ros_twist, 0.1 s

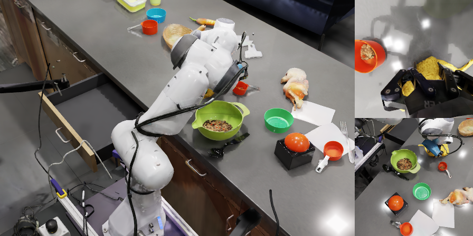R 588 298 24, -12 3 -99, -95 30 13, 54. Camera -421 -673 1138, 47 56 -68, 77 -64 0

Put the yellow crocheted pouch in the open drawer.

twist: {linear: {x: -0.028, y: 0.022, z: 0.147}, angular: {x: 0.01, y: 0.00, z: 0.18}}
gripper: {position: 0.014}
